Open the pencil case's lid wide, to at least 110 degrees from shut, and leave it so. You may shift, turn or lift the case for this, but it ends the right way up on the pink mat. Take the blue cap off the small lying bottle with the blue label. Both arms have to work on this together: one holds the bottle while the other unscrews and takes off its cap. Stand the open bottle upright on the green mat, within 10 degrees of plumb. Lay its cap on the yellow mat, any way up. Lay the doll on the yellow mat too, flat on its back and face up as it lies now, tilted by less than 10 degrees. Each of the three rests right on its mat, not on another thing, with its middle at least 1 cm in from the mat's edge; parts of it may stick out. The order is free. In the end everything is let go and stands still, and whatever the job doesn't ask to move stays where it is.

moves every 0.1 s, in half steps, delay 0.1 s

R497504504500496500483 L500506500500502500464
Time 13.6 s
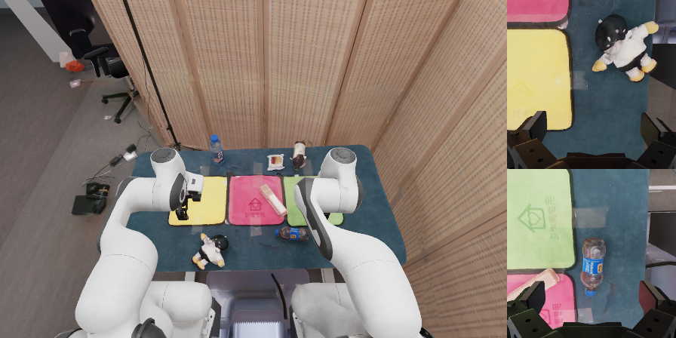C555 R560727362498600502498502400085e558643242 L435728364499600500498500400085e434642246

R495508505500492500483 L502512498500506500464
R489516514500480500485 L505526497500514500468
R482526521500468500500 L505542493500522500483
R474542530498458500500 L508562491500530500500
R471554536498450500500 L508578487500536500500
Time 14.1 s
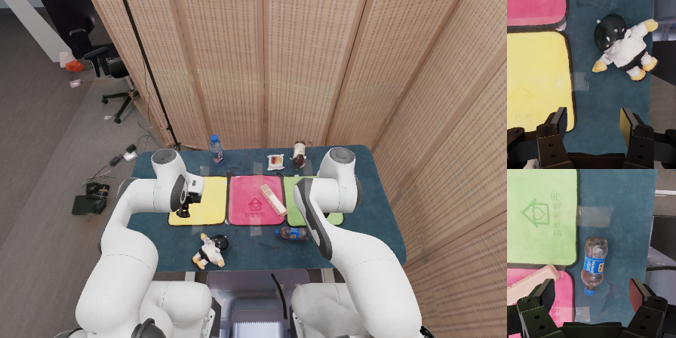C555 R559727364498600503510504401068e559642244 L435731364499600500490500400049e433642246

R471560539496446499500 L508584487498538500500
R470562541496444497500 L508586487498540500500
R472562542496444497500 L506586487498540500500
R474560542497444495500 L506586489498540502500
R476558542497442495500 L506586489498540502500
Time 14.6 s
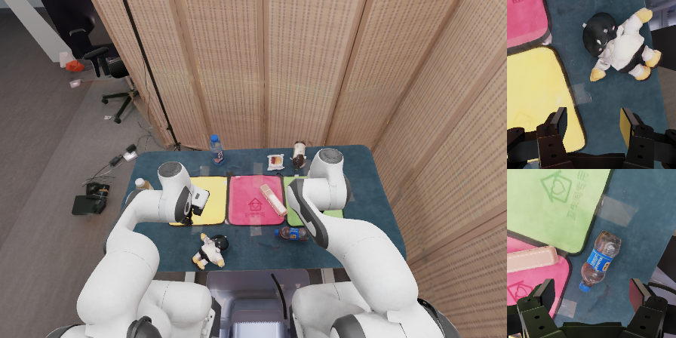C555 R552737370496600503543504410068e562639254 L438744361500600501467501405049e431642248

R476554542497442495500 L506586489498540502500
R476552544497442495500 L508586489498542502500
R475552546497444495500 L506586489498542502500
R475554548497444495500 L506586487498540502500
R477556549497444493500 L506586487498540502500
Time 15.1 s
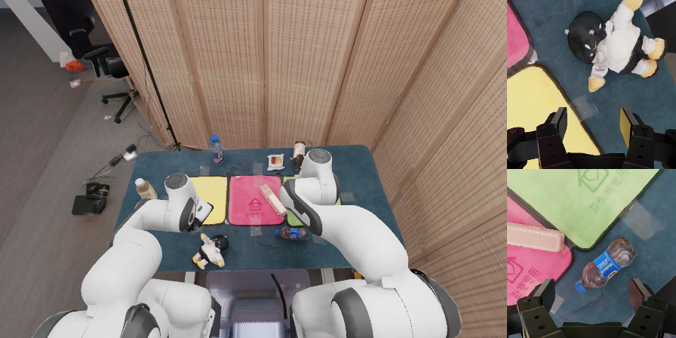C555 R548744375496600502569504428068e563636264 L439756360500600501447501415049e429640253

R477556549497442493500 L506580487498538502500
R475556548497442493500 L506576489498536502500
R475556548497442495500 L504560491498528502500
R475556548499444496500 L501548492498520502500
R475556548499444496500 L499532494498514502500
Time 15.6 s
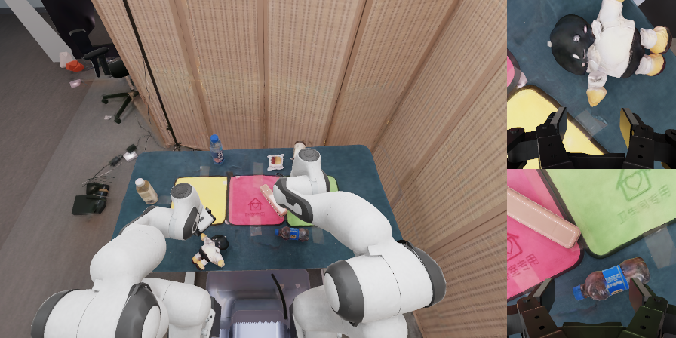C555 R542753383497600501592503460068e561635279 L441768358501600501431501428049e428637262

R475558548499444496500 L499522496498508502500
R473558548499444496500 L498516498498506500500
R471558548497444495500 L498514498
R471558548496444497500 L498514498
R469558547498444498500 L498514498
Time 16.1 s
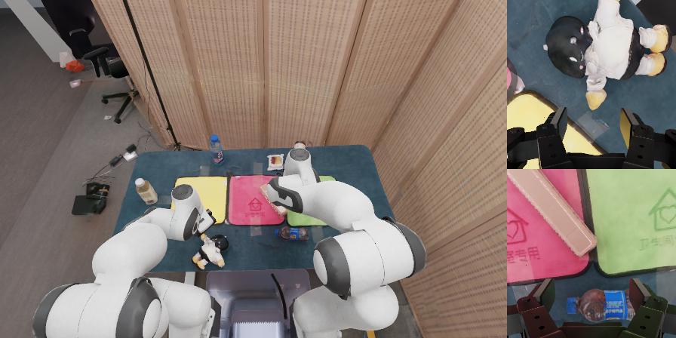C555 R538761389499600501600501491068e558635290 L441769358501600501429501429049e428637264

R469558549498444498500 L498514498
R467558547498444500500 L498512498
R468556545498448500500 L498508498
R468552541498454500500
R469546535498462502500
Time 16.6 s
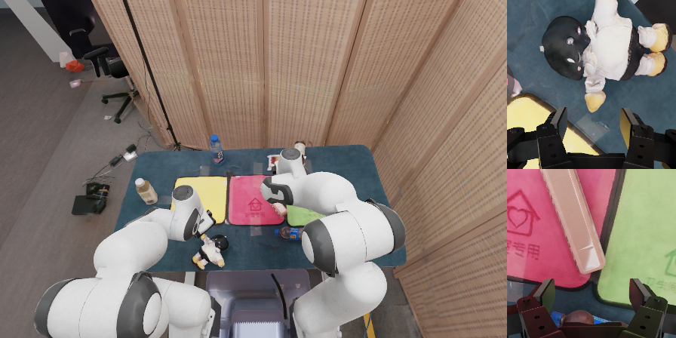C555 R534769396501600501596499526068e554638301 L441771358501600500428500431049e428636266

R473534524498474502500
R476530520498480502500
R478526518498482502500
R480524519498482502500
R480526519498482502500
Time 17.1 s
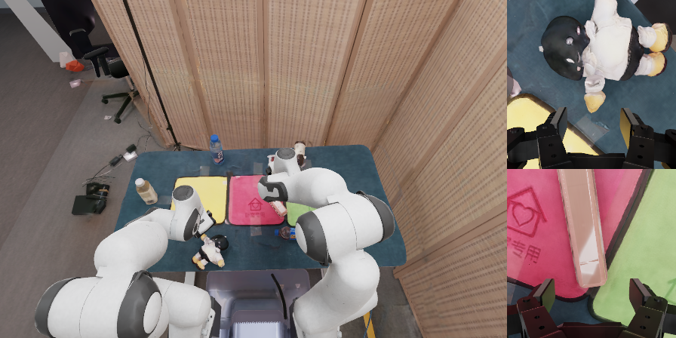C555 R531773400501600500591499542068e551640308 L441771358501600500428500431049e428636267

R483526515498484502500
R483526515500486502500
R483526515499486504500
R485522514499490504500
R488520510497492504500
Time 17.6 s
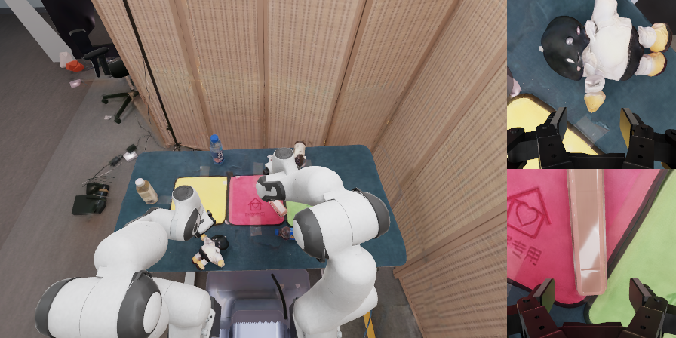C555 R529775402501600501586498550068e550641310 L441771358501600500428500431049e428636267

R490516508
R491514506
R491514504
R491514504
R493512505
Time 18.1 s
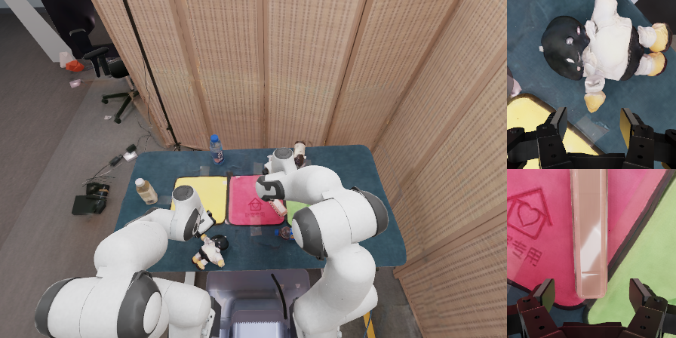C555 R528776402501600500585499552068e550642311 L441771358501600500428500431049e428636266

R495510505
R499506504
hold
hold
R500496498
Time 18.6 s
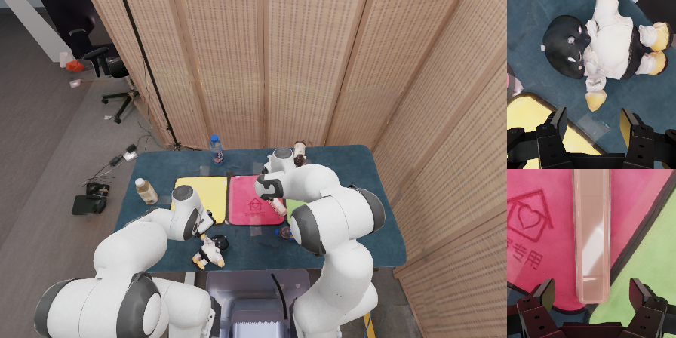C555 R528778403500600499585500553068e549643313 L441771358501600500428501431049e428636266

R498496498
R498496498
R500496498
R500496498
R500496498
R500496498
R500496498
R501496496
R500504498 L500506500
R500510498 L498514500
R500530500 L498532500500498502500
R500548500 L498550502500496502500
R500570502 L497572506
R502584502498498498500 L497586508500494502500
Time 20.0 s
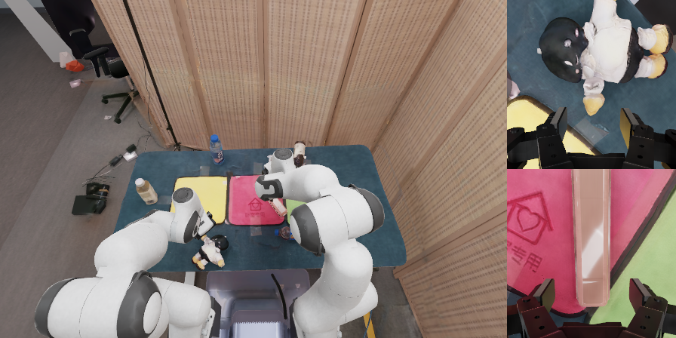C555 R528779403500600500585500552068e549644314 L441773357501600501428501431049e428636268

R501572504 L494576509498494502500
R501564504 L496574509496494501500
R499554506 L498566512498494502500
R499544508 L500558514
R498534510 L502546513
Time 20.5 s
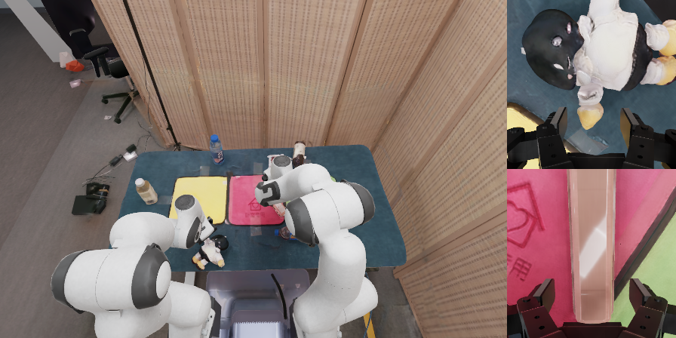C555 R528790403500600500585500553068e547648321 L440784356501600501429501430049e431635281

R498532510 L504542513
R498530510 L504538513
R499530508 L505538515
R499532508 L505538515
R499530508 L505536515
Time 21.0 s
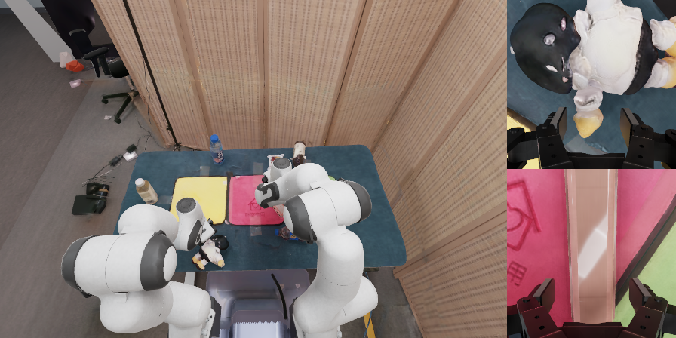C555 R528793403500600500585500553068e546649323 L440788356500600501429501430049e432635289

R499528508 L505536515
R497528508 L505536515
R497524508 L505530517
R497522508 L505526517
R499518508 L503522519
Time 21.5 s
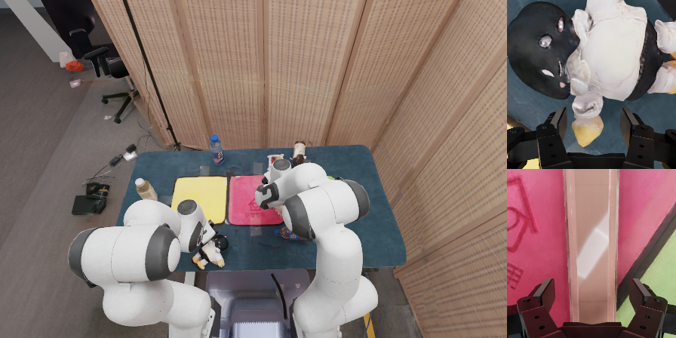C555 R528795403501600500585500553068e546650325 L440791355500600501429501429049e433635293

R498516510 L503520519
R499516508 L503518519
R499516508 L503518519
R497514506 L502518513
R499512506 L501518506
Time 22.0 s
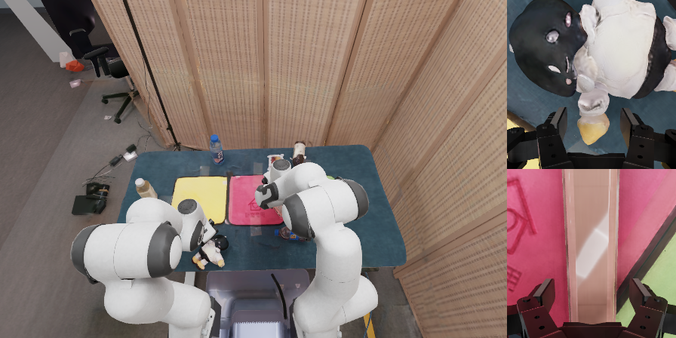C555 R528797403501600500585500553068e545651326 L441792358501600502430502429049e434636295

R499506504 L498516500
L499510496
L499502496
R500494498 L500496498
R500496498 L500494498
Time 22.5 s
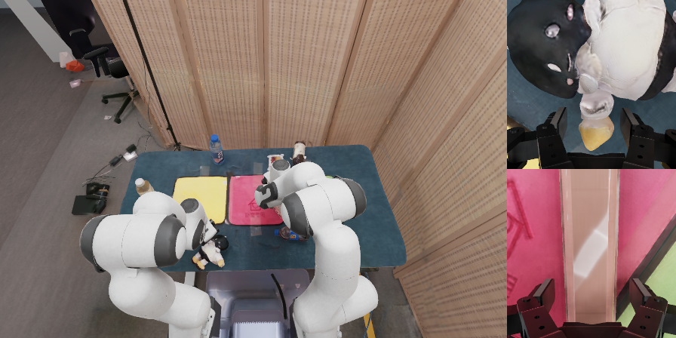C555 R528798404501600499585500553068e545652327 L440794358500600500430500428049e435637300

R501496496 L500494498
R501496496 L500494498
R501496496 L500494498
R501496496 L500494498
R501496496 L500494498
R501496496 L500494498
R501496496 L500494498
R501496496 L501494496
R501496496 L501496496
R501496496 L499498494
R501496496 L499500492
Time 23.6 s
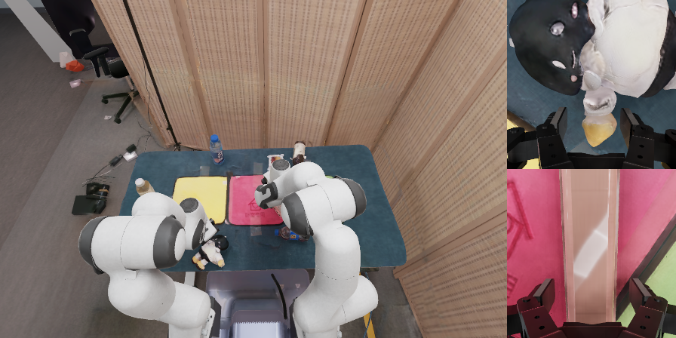C555 R528798404501600499585500553068e545652327 L440794359500600501430501428049e435637299

R501498496 L499500492
L499500496
hold
hold
hold
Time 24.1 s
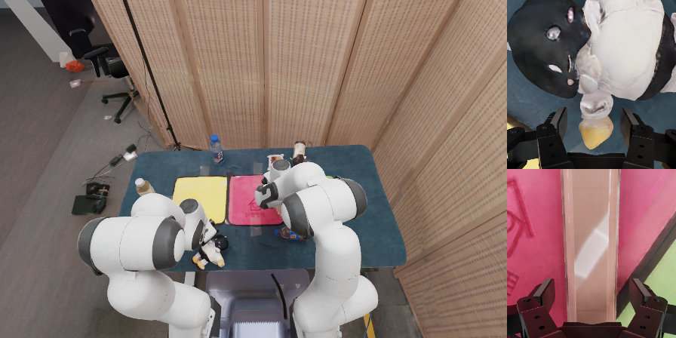C555 R528797404501600499585500553068e545652326 L440794357500600501430501428049e435636298

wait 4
R500500502500500500460 L500500502500500500460
R500500502500500500460 L500500502500500500460
R500500502500500500460 L500500502500500500460
R500500502500500500460 L500500502500500500469
R500500500500500500460 L500502502500500500478
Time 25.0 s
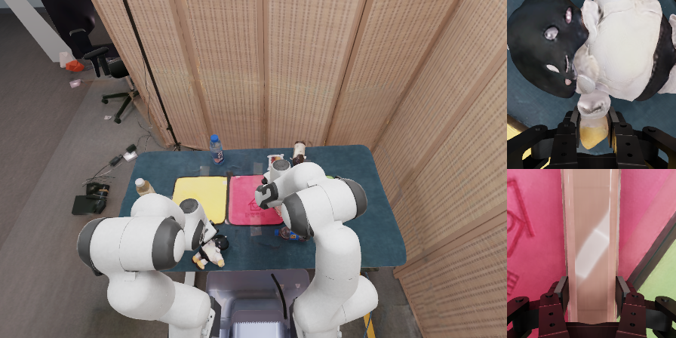C555 R528797404501600499585500553041e545652326 L440793357500600501430501428021e435636298

R500500500500500500460 L500502502500500500479
R500500500500500500460 L500502502500500500480
L500502502500500500480
hold
hold
hold
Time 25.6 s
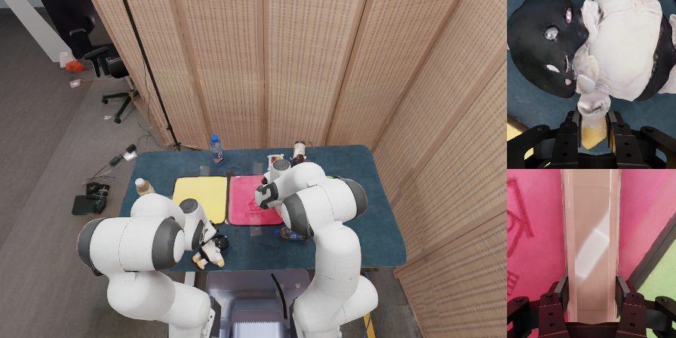C555 R528797404501600499585500553041e545652326 L440793357501600501430501428020e434636298

hold
L500494502
L499488504
L494472513
L488458522
L477452547
L466452565
L467464557
L464478565
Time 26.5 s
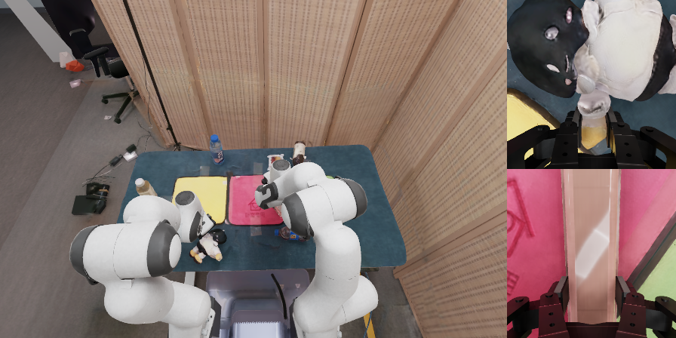C555 R528797404501600499585500553041e545652326 L437788364501600501431501428020e433636294

L461490568
L460496576
L454506585
L453512591495500503490
L453516591493500503490
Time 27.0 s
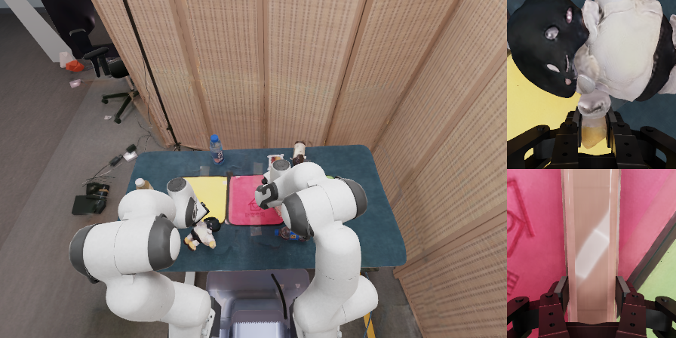C555 R528797404501600499585500553041e545652326 L430783377502600503430503428019e432636297

L453520593493500503490
L453520593495500503490
L453520593
L455520594
L455518594
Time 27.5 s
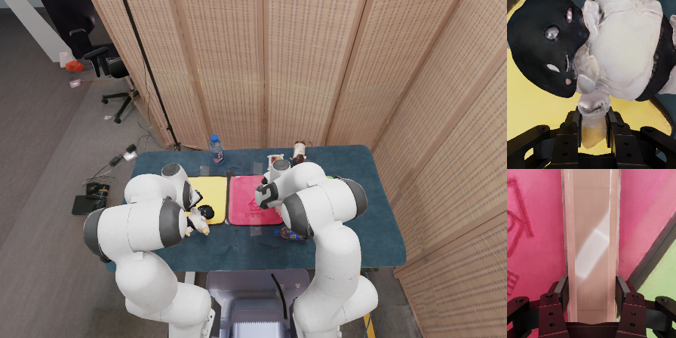C555 R528797404501600499585500553041e545652326 L421783394501600502430502428019e433640311

L455518594
L457522592
L463526585
L471528574
L479536561
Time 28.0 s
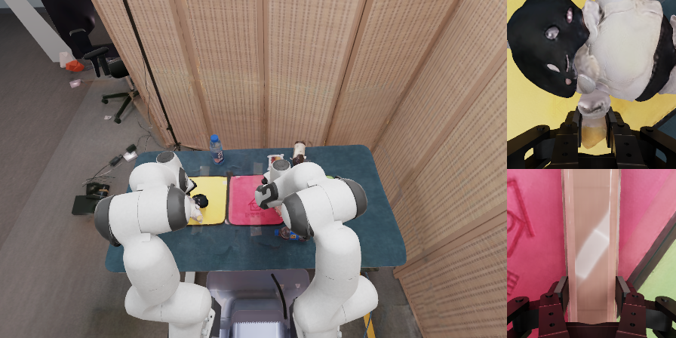C555 R528797404501600499585500553041e545652326 L413783408501600502430502428019e433645320

L485538550
L491538541
L495532530
L498530524
L500528520
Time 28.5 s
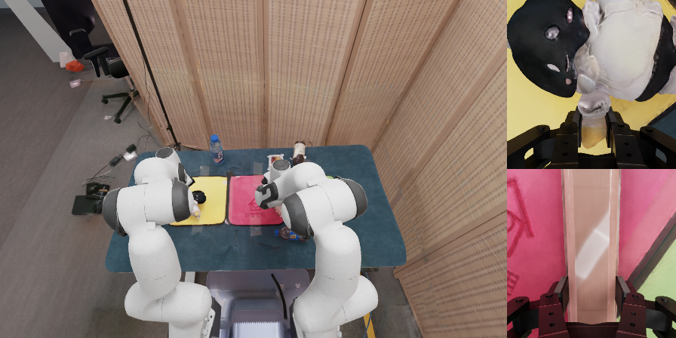C555 R528797404501600499585500553041e545652326 L409787415500600501430501428019e432650328

L500528520
L500528520
L501528518
L501528518
L501524516
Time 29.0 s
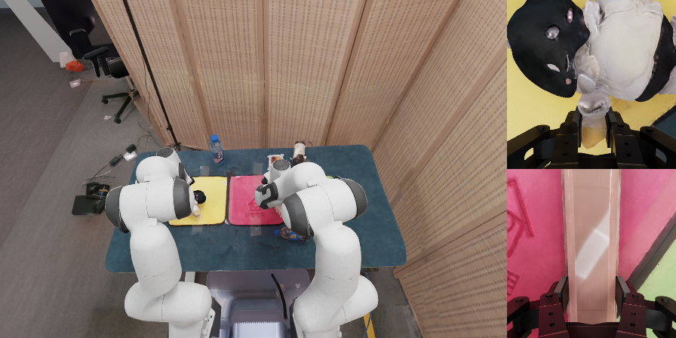C555 R528797404501600499585500553041e545652326 L408790416500600500430500428019e432652331

L503520515
L504516513
L504514513
L504512511
L504512511
L504512509
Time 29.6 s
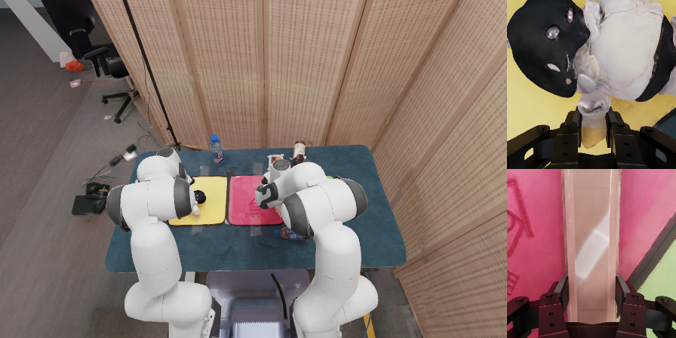C555 R528797404501600499585500553041e545652326 L408791417500600500430500429019e432653332

L503510507
L501506506
hold
hold
hold
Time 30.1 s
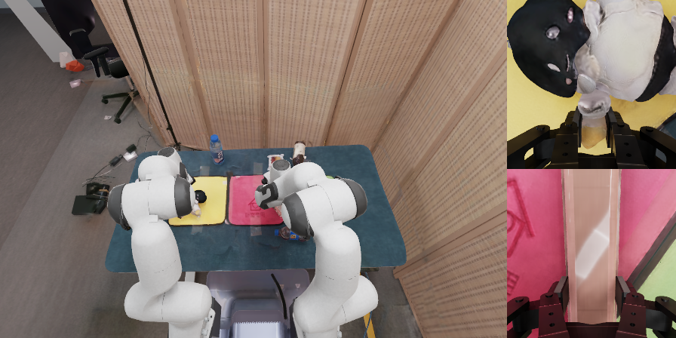C555 R528797404501600499585500553041e545652326 L409792418501600500430501429019e432654333

hold
L498502498500500500538
L498502498500500500538
L498502498500500500538
L500500500500500500527
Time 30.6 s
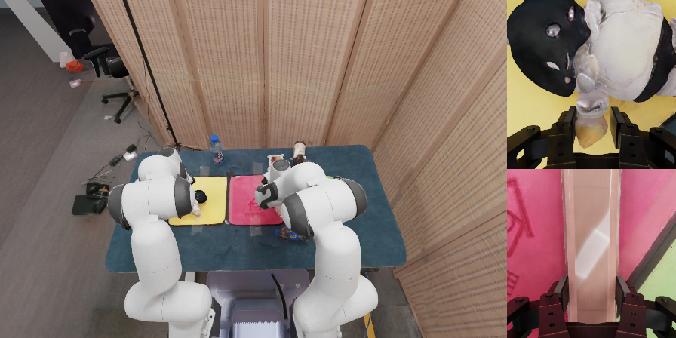C555 R528797404501600499585500553041e545652326 L409793418501600500430500429037e432654333

L502498500500500500514
L502496500
L500496500
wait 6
L500486498
L500474498
R500496502499500504490 L506446499
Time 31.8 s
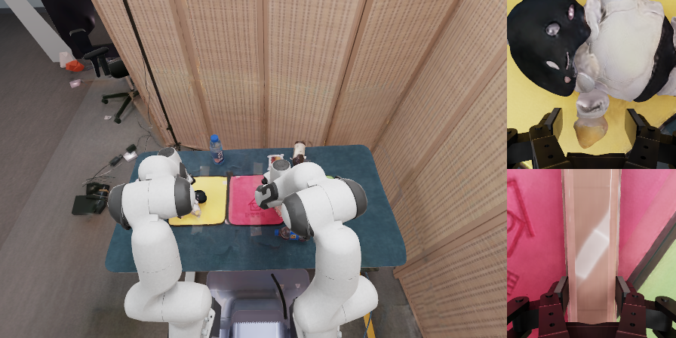C555 R528797404501600499585500553041e545652326 L409793419501600500430501429057e432653333

R500492502497500508490 L511420496498496500500
R495486503491502517490 L534410490497488495460
R491480504486506524490 L555410486494482491460
R491480504488506520490 L548436482493486493460
R486480510488508522490 L564462481494482491461
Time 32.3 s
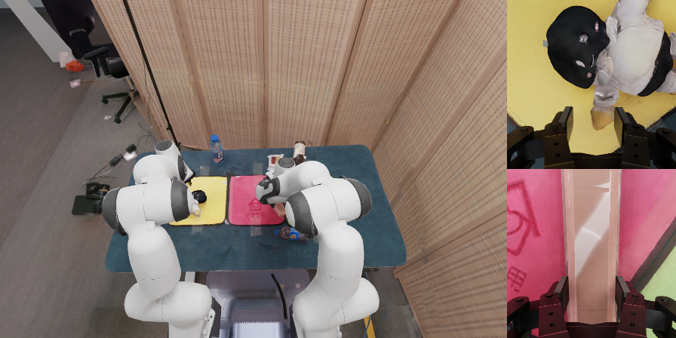C555 R527796403491599495585511551041e549651327 L414779420504600501435503424024e432649328

R480484509486512524490 L578484482492476486476
R476486508485512526490 L585496481493474484488
R476490510485512528490 L593498480491472482500
R476494512485514530490 L597496479491472482500
R475500514485514528490 L591494478491472482500
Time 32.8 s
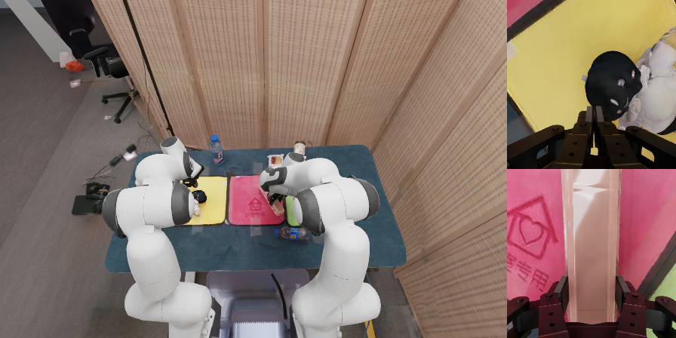C555 R524792403474596488586529542041e554651328 L428778420514599500448507415001e434648325

R475504516485514530490 L593492478491470482499
R473508517484514532490 L595492478491470480499
R473512517486514532490 L591492478491472482499
R474514518486514532490 L594492476491470482499
R474514518486514534490 L596492474491470482499
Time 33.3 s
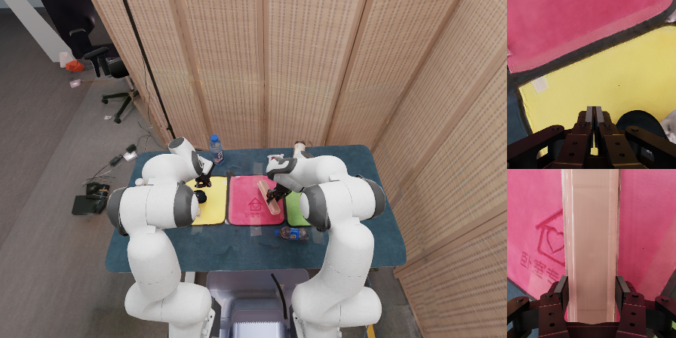C555 R520791404455588484582548531041e559653330 L446777421526597500466510406001e437648325

R477514516486514532490 L590492473493472482499
R479516517488512530490 L590492473493470482499
R483518517489510528490 L590492475493468482499
R483518515491508527490 L581494478494472487499
R487518516492506523490 L583498478494472487499
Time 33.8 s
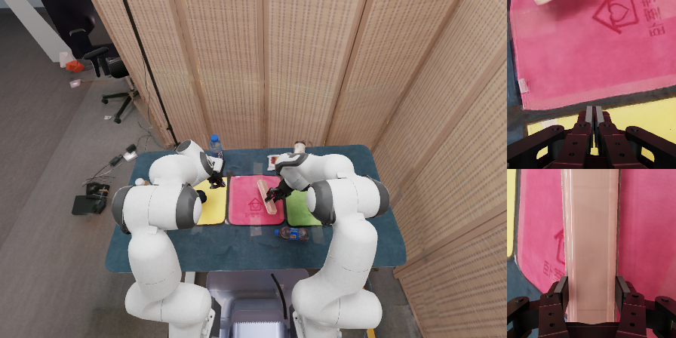C555 R518792404438577482574564521041e564657334 L463777420538592502485508401001e439648325

R489520514495504519490 L587502479494470487499
R491518515496502513490 L569504480496476489499
R492516513496500509490 L571514480496476491499
R492512511497500506490 L572520482496476489499
R492510511 L580528486496474489499
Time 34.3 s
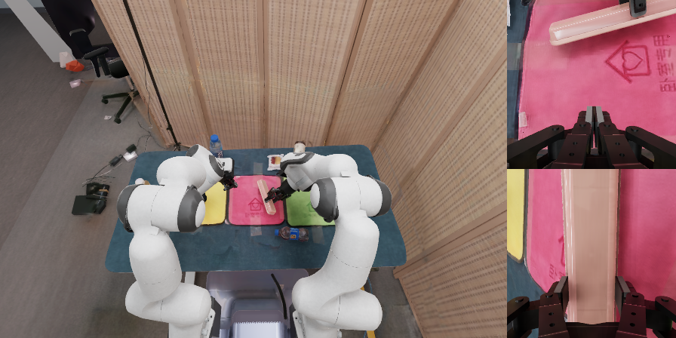C555 R517793405433572482569569519041e567660337 L478777419547588507502507400001e442648325

R492508509 L586536487494474489499
R492510509 L581540488494476491499
R494510509 L573538491494478491499
R497510508 L560532494495482493499
R497506504 L539524499497488495499
